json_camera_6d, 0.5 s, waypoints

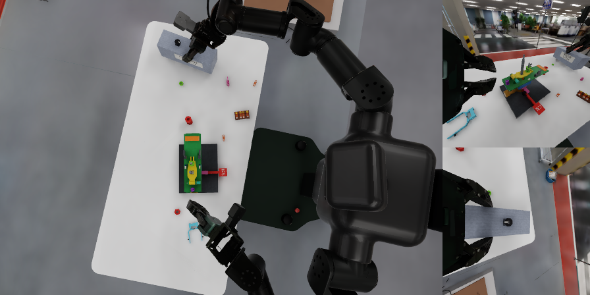R -151 -430 1148, -49 -8 87, 35 -93 11, 78. L -114 215 1007, -56 -45 70, 57 39 72, 18. Camera 1193, 1 -11 -99
{"right": {"position": [-0.151, -0.430, 1.148], "rotation": [-0.799, -0.362, -0.479, 0.353, -0.929, 0.113], "gripper": 0.078}, "left": {"position": [-0.114, 0.215, 1.007], "rotation": [0.594, -0.804, -0.034, 0.574, 0.394, 0.718], "gripper": 0.018}}

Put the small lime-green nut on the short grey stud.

{"right": {"position": [-0.148, -0.444, 1.160], "rotation": [-0.799, -0.364, -0.479, 0.356, -0.928, 0.111], "gripper": 0.036}, "left": {"position": [-0.114, 0.215, 1.007], "rotation": [0.593, -0.804, -0.036, 0.575, 0.392, 0.718], "gripper": 0.017}}
